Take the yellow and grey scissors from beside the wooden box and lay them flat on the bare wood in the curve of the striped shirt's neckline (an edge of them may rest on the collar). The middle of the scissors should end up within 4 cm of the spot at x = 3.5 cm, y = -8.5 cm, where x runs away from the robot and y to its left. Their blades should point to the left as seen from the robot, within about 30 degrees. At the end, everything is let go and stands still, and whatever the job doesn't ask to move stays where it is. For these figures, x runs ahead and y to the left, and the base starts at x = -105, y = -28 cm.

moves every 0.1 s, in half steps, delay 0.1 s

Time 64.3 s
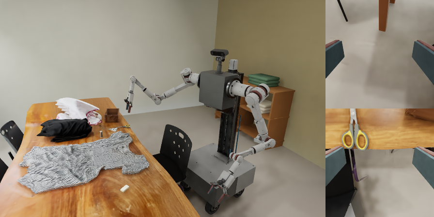C521 R411693729479597492463500593078e483675764 L578765523438564455441499581078e700707609 E500519

B520505508
B519505508
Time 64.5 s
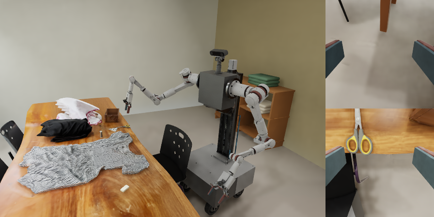C521 R409693725479597492462500593078e481675761 L578765520438564455440499580078e699707608 E500519

B519505508
B519505508
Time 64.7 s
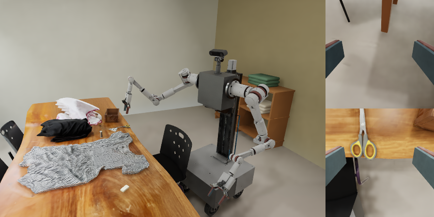C521 R407693722479597491461500592078e478675757 L578765518439564454440499580078e699707606 E500519

B519505507
B519505507
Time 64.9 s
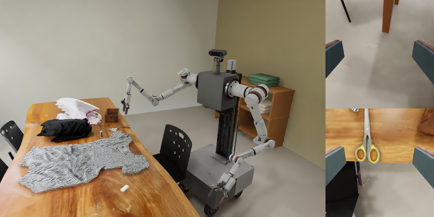C521 R405693718479597491461500592078e476675755 L577765516439564454439499579078e698707605 E500519

B519505508
B519505508
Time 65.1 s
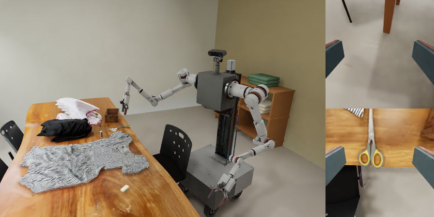C521 R403693715480597491460500592078e474675752 L577765514439564453438499579078e697707604 E500519

B520506508
B515504506
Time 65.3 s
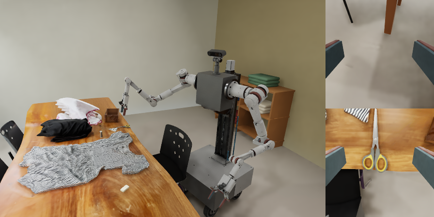C521 R402693711480597491459500591078e472675749 L577765511440564453438499578078e696707602 E500519

B510503503
B505502502
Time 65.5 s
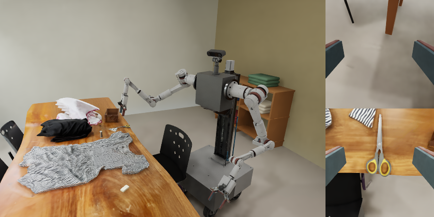C521 R400693708480597491459500591078e471675746 L577765509440564453437499578078e695707601 E500519

hold
hold
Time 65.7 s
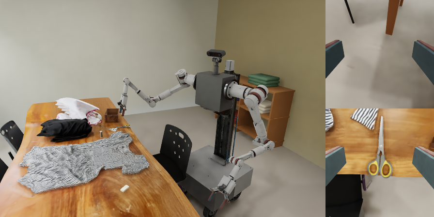C521 R400693707480597491459500591078e470675745 L577765509440564453437499578078e695707601 E500519

hold
hold
R498520499500502500465
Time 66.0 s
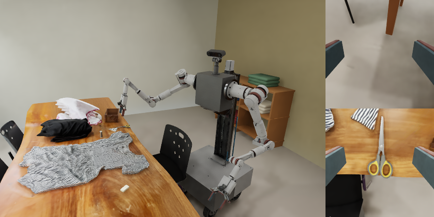C521 R400693707480597491459500591078e470675745 L577765509440564452437499578078e695707601 E500519

R497542500500502500465
R496568505501502498473
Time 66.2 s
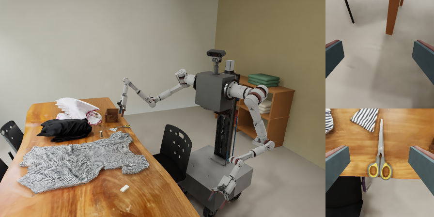C521 R399695707479597491459500591061e471676745 L577765509440564452437499578078e695707601 E500519

R495584504501504498492
R498576503
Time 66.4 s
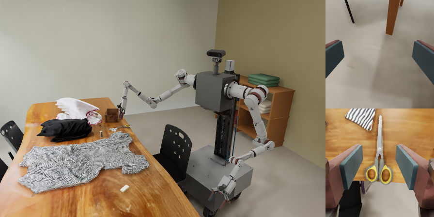C521 R398702707479597491460500592042e474679747 L577765509440564452437499578078e695707601 E500519

R499560502
R500530500
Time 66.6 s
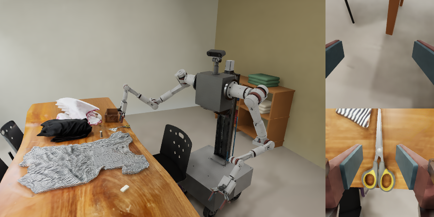C521 R398710708479597491461500592042e476682748 L577765509440564452437499578078e695707601 E500519

R502508501
hold
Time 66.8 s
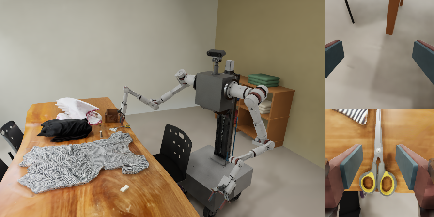C521 R398713708480598492461499592042e478684748 L577765509440564452437499578078e695707601 E500519

hold
hold
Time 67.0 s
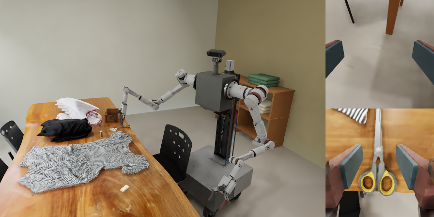C521 R398713708480598492461499592042e478684748 L577765509440564452437499578078e695707601 E500519

R500516500
R501530498
R501536498500502500500
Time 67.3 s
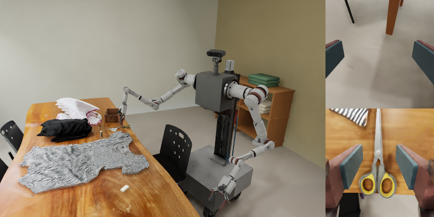C521 R397714708479597492461499592042e478684748 L577765509440564452437499578078e695707601 E500519

R501536498
R501526498
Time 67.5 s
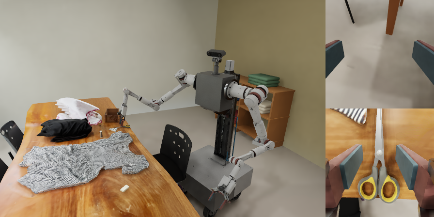C521 R397718707479597492461500592042e480686749 L577765509440564452437499578078e695707601 E500519

R501518498
R500508500500500500460
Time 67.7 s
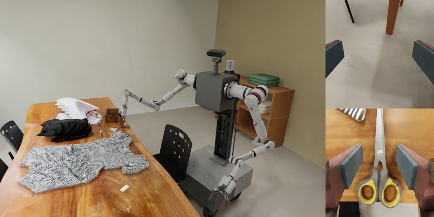C521 R398721707479597492461500592042e481686749 L577765509440564452437499578078e695707601 E500519

R502502501500500500460
R500500500500500500469
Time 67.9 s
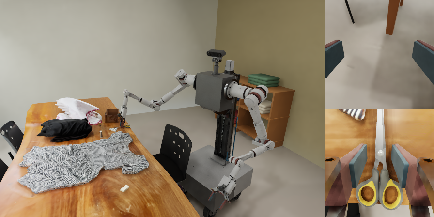C521 R398721707479597492461500592023e481687749 L577765509440564452437499578078e695707601 E500519

R500500500500500500486
R500500500500500500486
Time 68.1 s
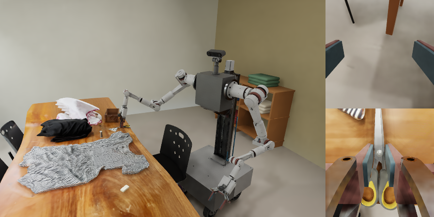C521 R398721707479597492461500592015e481687749 L577765509440564452437499578078e695707601 E500519

R500500500500500500486
R500484500
R500470500
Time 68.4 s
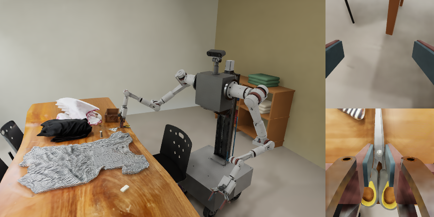C521 R398721707479597492461500592015e481687749 L577765509440564452437499578078e695707601 E500519

R499452492
R499440484
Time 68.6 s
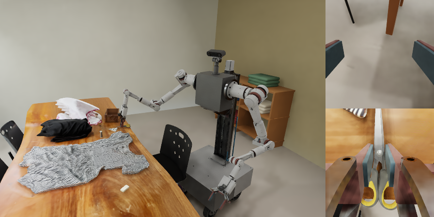C521 R399719707480598492461500592015e480686748 L577765509440564452437499578078e695707601 E500519

R498446476
R499460469
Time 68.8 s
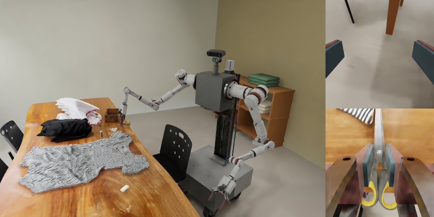C521 R398713705480598492462500592015e478683746 L577765509440564452437499578078e695707601 E500519

R499480479
R499494492
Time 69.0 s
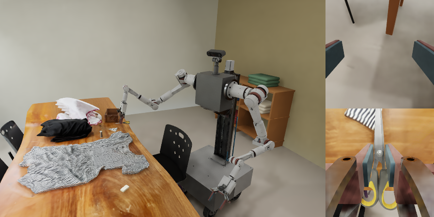C521 R398709702479597492461500592015e476682744 L577765509440564452437499578078e695707601 E500519

hold
hold
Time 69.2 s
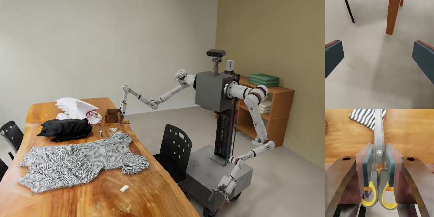C521 R398708702479597491461500592015e476681743 L577765509440564452437499578078e695707601 E500519

hold
R506494482500496500490
R513492464500492500490
R521486438500480500490
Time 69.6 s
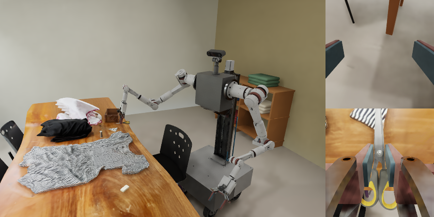C521 R399708700480598492460500592015e476681742 L577765509440564452437499578078e695707601 E500519

R528482418500472500490
R535480403500462500490
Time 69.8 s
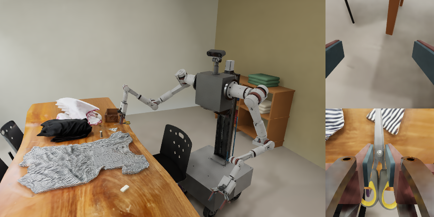C521 R401707693480598490453499588015e476680739 L577765509440564452437499578078e695707601 E500519

R538482395500456500490
R541484398500452500490
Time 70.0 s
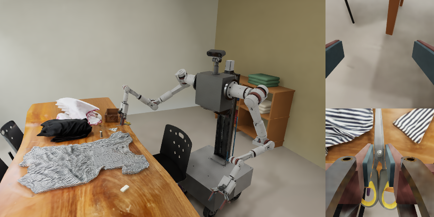C521 R405705682482598487440499580015e475679734 L577765509440564452437499578078e695707601 E500519

R543486402500450500490
R544490408500450500490
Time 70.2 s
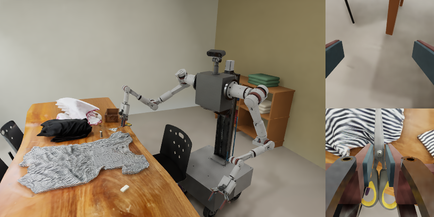C521 R410704672485598484426499567015e475677729 L577765509440564452437499578078e695707601 E500519

R547492410500450500490
R549494414500450500490
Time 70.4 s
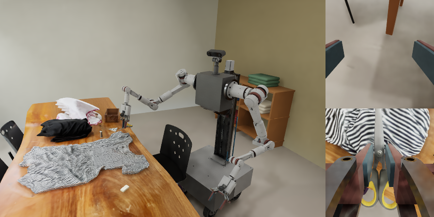C521 R415703662489598482415500552015e476675725 L577765509440564452437499578078e695707601 E500519

R551494415500450500490
R553498415500450500490
